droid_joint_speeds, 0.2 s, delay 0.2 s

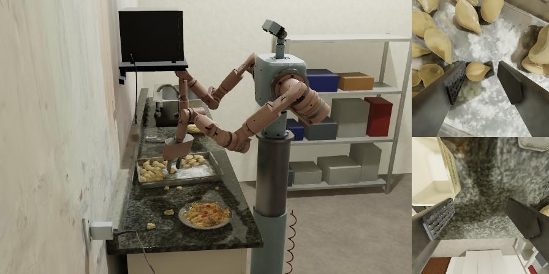R joints -54 65 89 -103 30 138 10, 418 -414 116, -2 -1 -100, -1 -100 1, 82. L joints -130 -114 155 -58 -24 75 -10, 494 -67 28, 18 -30 -94, -84 -55 1, 47. Camera 516 1776 863, -9 -93 -34, -99 10 0

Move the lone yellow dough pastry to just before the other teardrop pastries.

[0.00, 0.00, 0.00, 0.00, 0.00, 0.00, 0.00, 0.00, -0.01, 0.30, -0.18, -0.88, -0.08, 0.64, -0.07, 0.41]
